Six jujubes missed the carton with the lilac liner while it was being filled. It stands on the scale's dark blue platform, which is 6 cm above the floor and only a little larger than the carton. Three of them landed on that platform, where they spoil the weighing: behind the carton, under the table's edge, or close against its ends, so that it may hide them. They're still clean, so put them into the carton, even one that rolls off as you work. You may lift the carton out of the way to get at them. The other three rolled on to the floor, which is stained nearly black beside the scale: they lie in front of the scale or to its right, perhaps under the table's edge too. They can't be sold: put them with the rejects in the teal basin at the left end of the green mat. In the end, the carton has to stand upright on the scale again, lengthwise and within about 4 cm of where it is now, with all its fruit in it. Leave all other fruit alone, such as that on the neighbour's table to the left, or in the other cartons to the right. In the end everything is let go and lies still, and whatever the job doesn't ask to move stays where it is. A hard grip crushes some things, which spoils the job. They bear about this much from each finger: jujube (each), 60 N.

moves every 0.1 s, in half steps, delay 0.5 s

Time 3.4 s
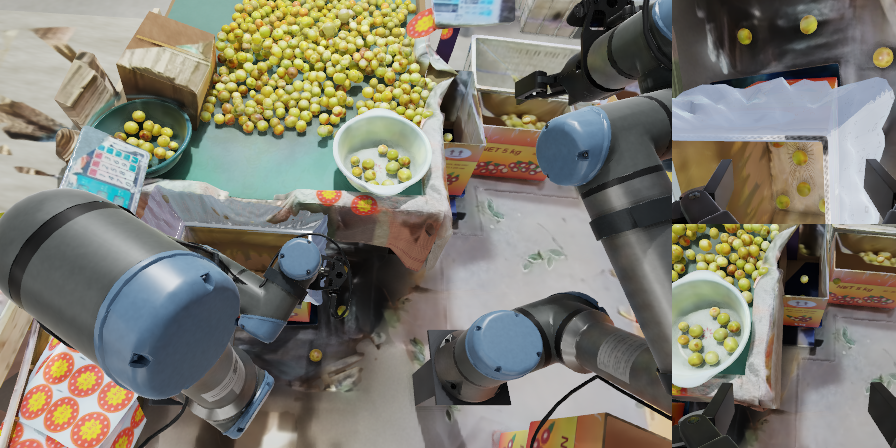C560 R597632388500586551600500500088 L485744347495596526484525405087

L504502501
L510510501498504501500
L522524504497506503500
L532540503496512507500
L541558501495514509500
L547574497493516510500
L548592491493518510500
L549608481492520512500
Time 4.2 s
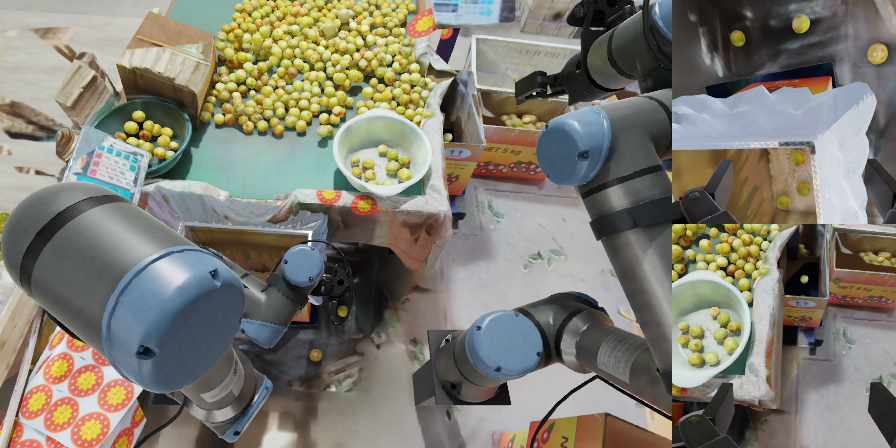C560 R597632388500586551600500500088 L486746345494596526480524405087

L546624469492522514500
L541636460493524517500
L529646448494524515500
L515650440496524515500
L501650432494522515500
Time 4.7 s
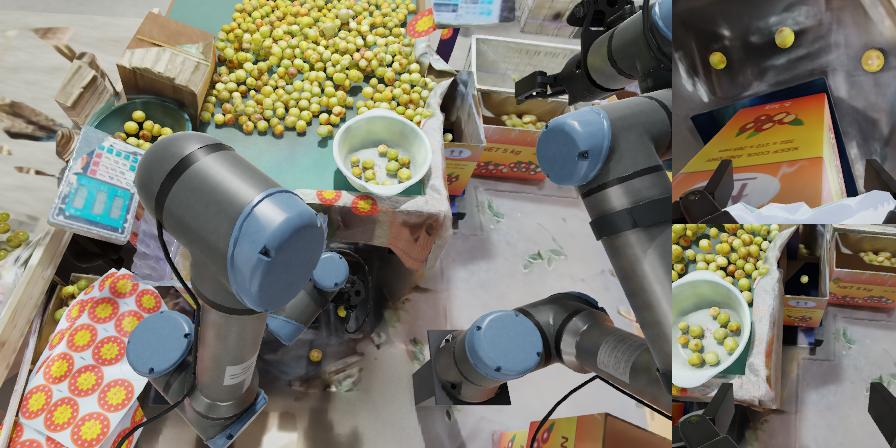C560 R597632388500586551600500500088 L496762345490597522468518407087

L489644430496520515500
L476632431496518513500
L470616437499516512500
L467594447497514510500
L472572459498510508500
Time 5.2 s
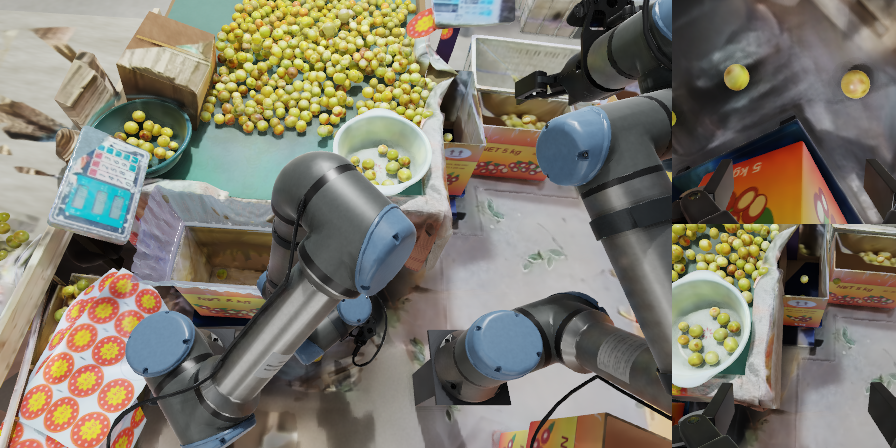C560 R597632388500586551600500500088 L503794334482596520449508414087

L480544474499508504500
L493520488
L499504498
hold
hold
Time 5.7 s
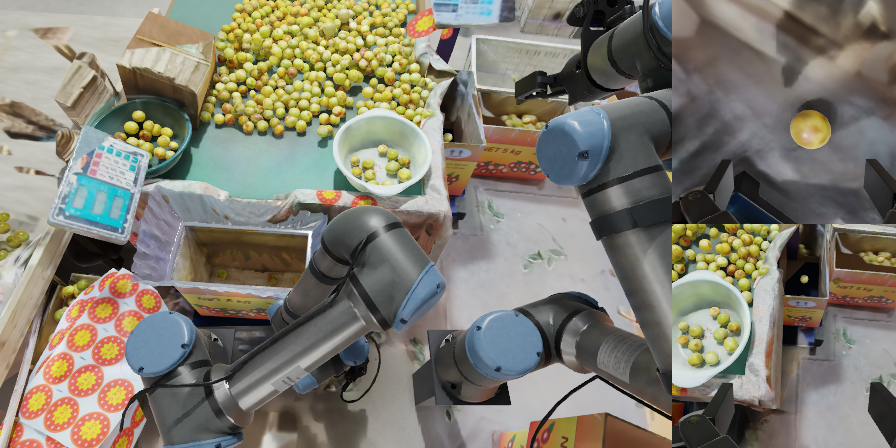C560 R597632388500586551600500500088 L497821320475595520438500422087

hold
L497510503500500500474
L494522507500500500474
L491526508500500500476
L492526506500500500492
L492524506
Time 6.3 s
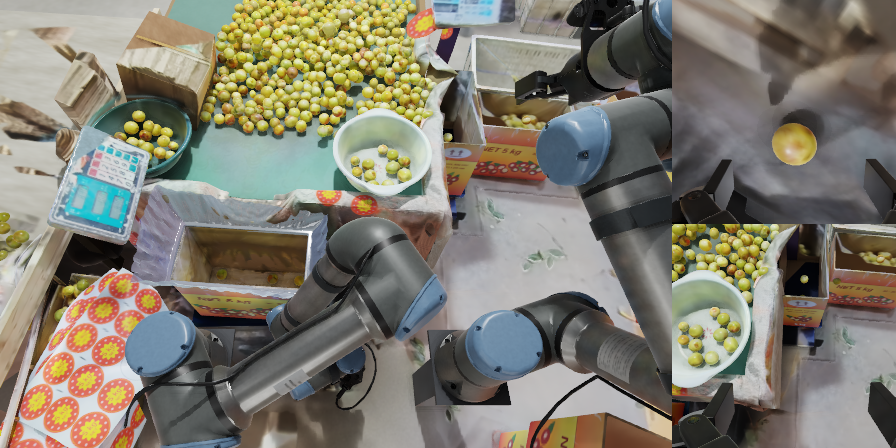C560 R597632388500586551600500500088 L496825317475595520436499423087

L492526506
L494522507
L495520505
L495518503
L495518503
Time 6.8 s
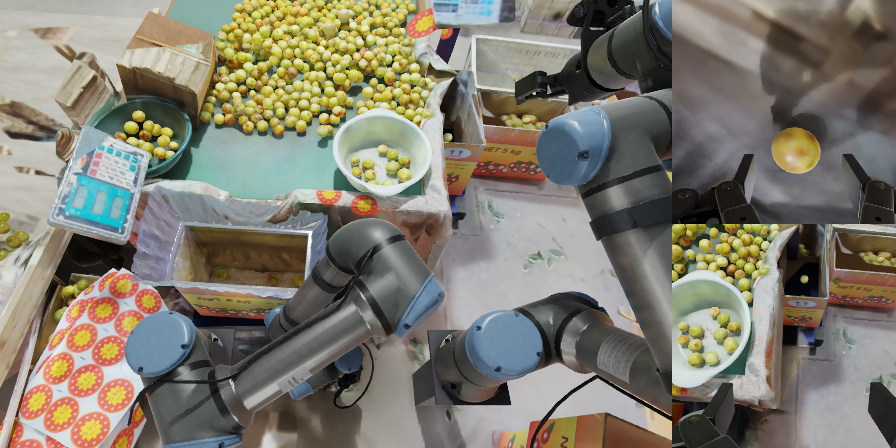C560 R597632388500586551600500500088 L494829319475595520436499423061

L497516503
L496514505
L497508503
L498504501500498500460
L498502499500498500460
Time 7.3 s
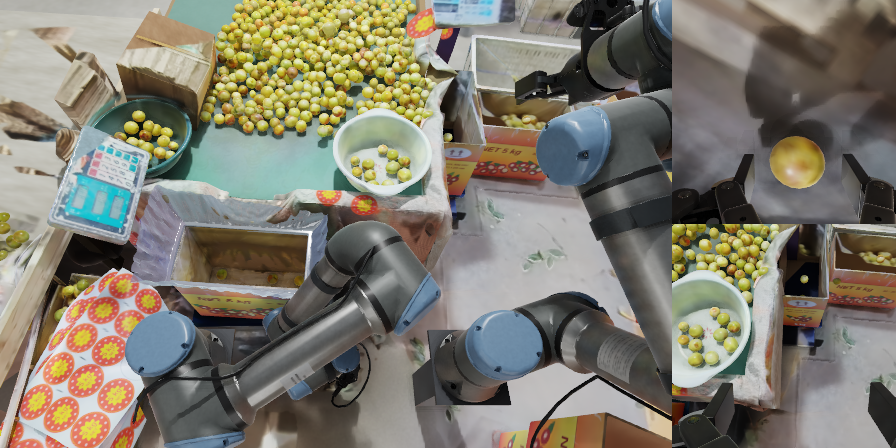C560 R597632388500586551600500500088 L493834320475595520436499423061

L498502499500500500460
L500502500500500500460
L500500500500500500462
L500500500500500500462
L500500500500500500462
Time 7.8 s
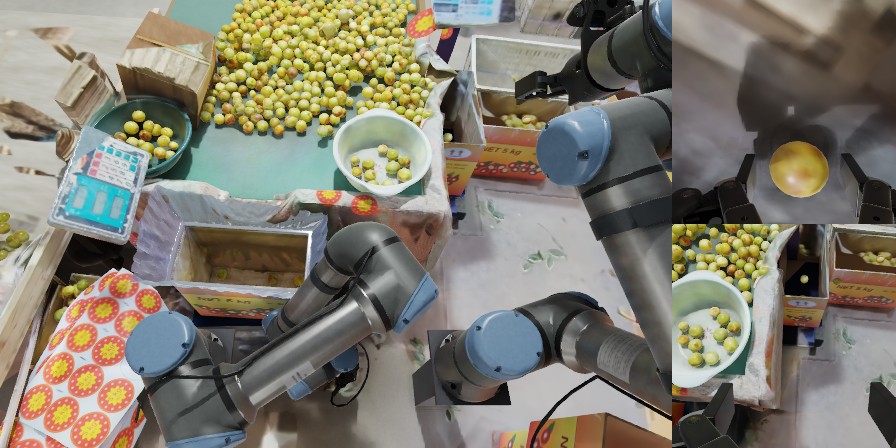C560 R597632388500586551600500500088 L493836320475595520436499423051

hold
hold
hold
hold
L501488498
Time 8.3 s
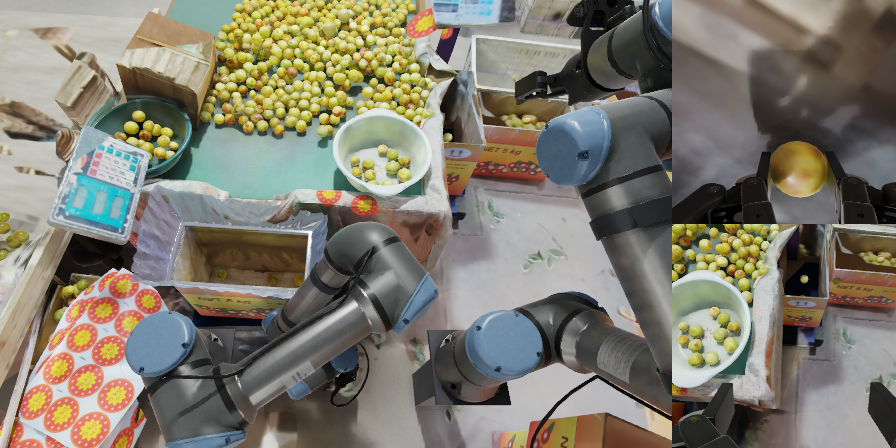C560 R597632388500586551600500500088 L493836320475595520436499423038

L503476497
L505466495
L505474497
L502486499
L501496498
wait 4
L505492504499502502490
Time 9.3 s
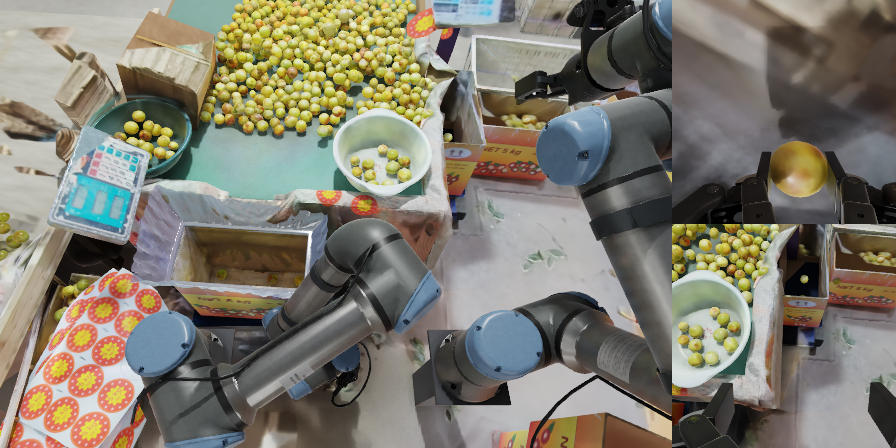C560 R597632388500586551600500500088 L493831320475595520436499423038

L514470510501506504490
L524436517500512508490
L531402521501518511490
L535376522500524515490
L530358519501526517490
L520350512501528517490
L507350504501526517490
L496360499499526516490
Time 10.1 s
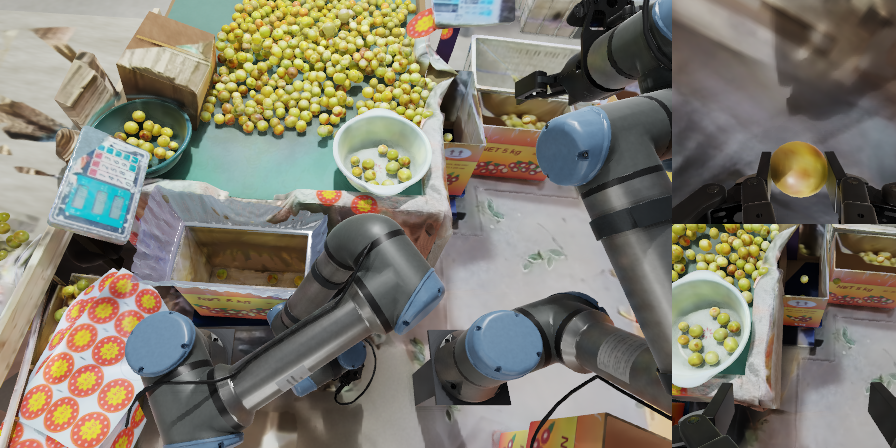C560 R597632388500586551600500500088 L496824321472594521433497426038

L490378497500522515490
L487406494501518511490
L491442495500510506490
L494474498
L498494501
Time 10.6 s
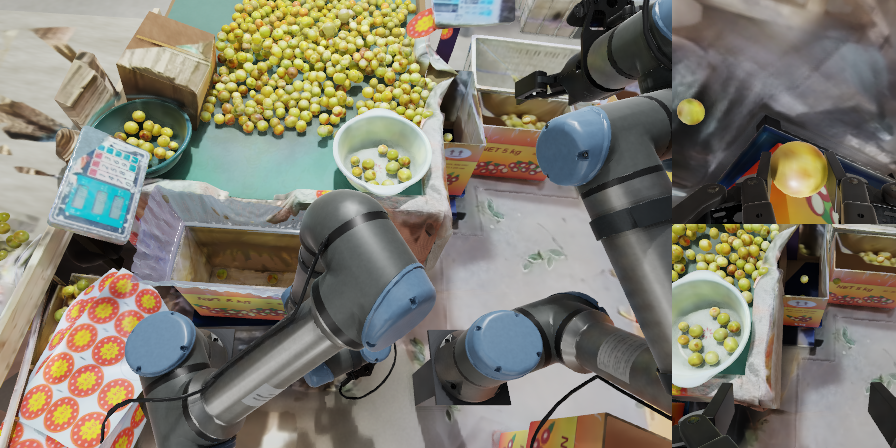C560 R597632388500586551600500500088 L500791324465589528420487441038

hold
hold
hold
L506494510500498500490
L516474538501492496490
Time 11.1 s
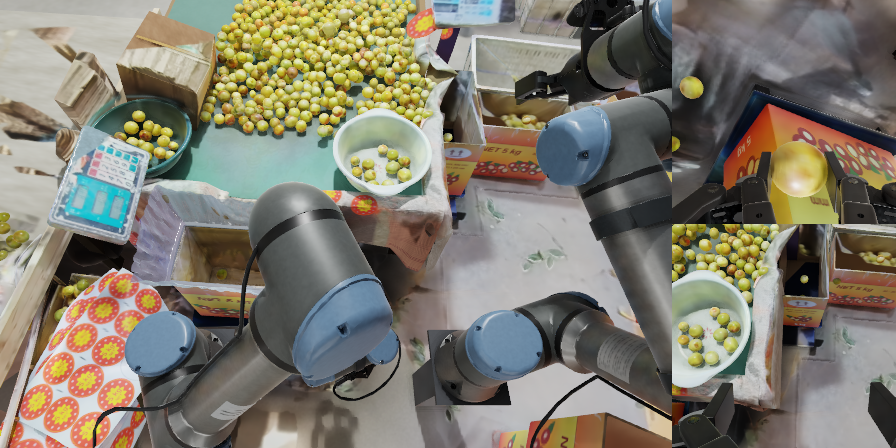C560 R597632388500586551600500500088 L498775323462587532416482449038

L529442579504482493490
L535408624506470487490
L527372660508462486490
L503340688509458482490
L466308698513454483490
L427286698516450482490
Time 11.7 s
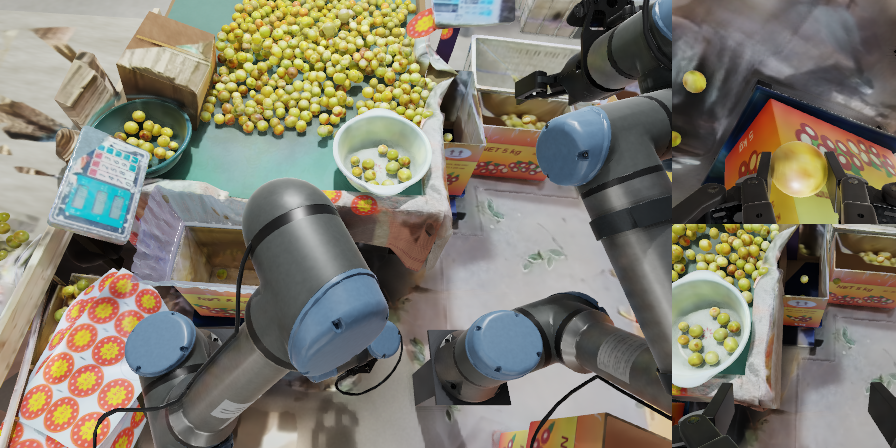C560 R597632388500586551600500500088 L500772327462587531417483447038

L390270677517450484490
L418350606511468491490
L402352580512470493490
L382340564512468493490
L342290567519458491490
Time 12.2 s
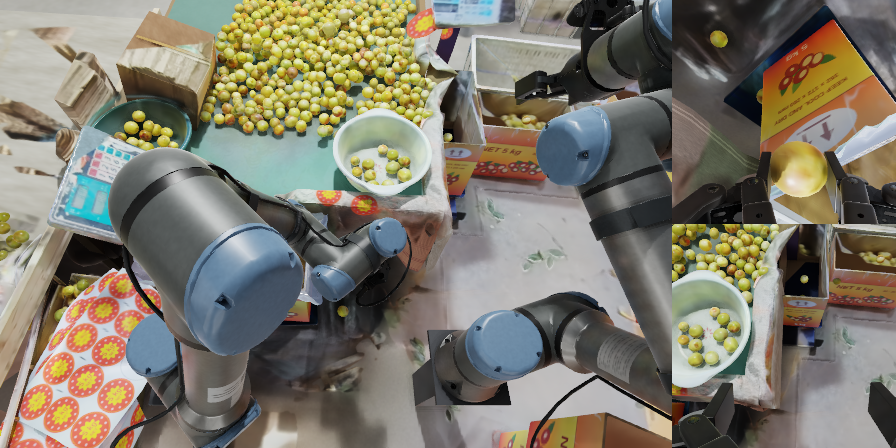C560 R597632388500586551600500500088 L500739366465590526437497422038

L362326531514466494490
L391370511512474495490
L432420499507484498490
L470466498504492499490
L494492498
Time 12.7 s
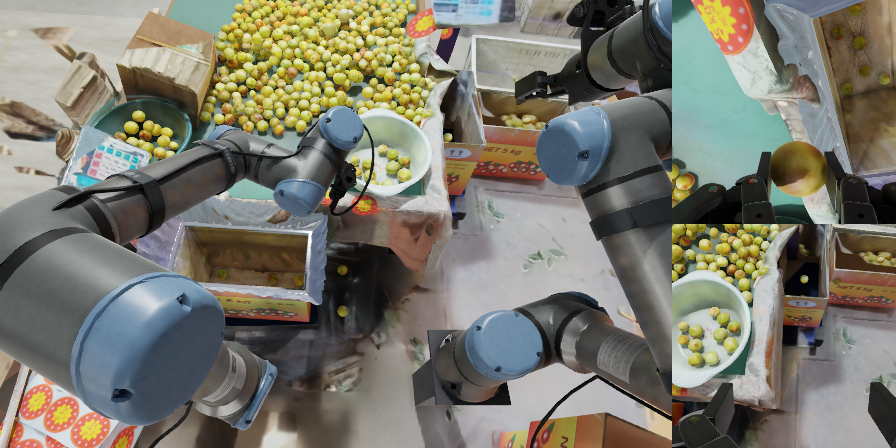C560 R597632388500586551600500500088 L475697391464590525464511408038

hold
hold
hold
L495504511496500499490
L483514539489498495490
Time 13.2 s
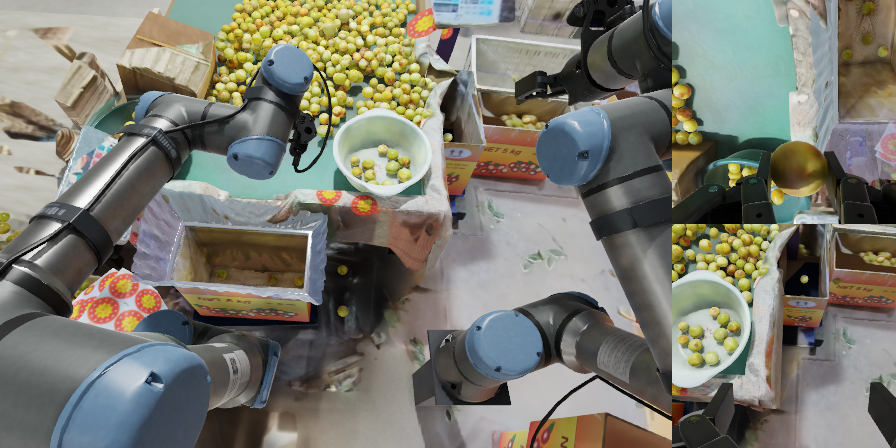C560 R597632388500586551600500500088 L456674393463589526479519404038

L460530582480496488490
L431548620472492482490
L398568648468490472490
L360586662466488465490
L324604664472488459490
L293616651478486454490
L277622628486486452490
L275620598492484454490
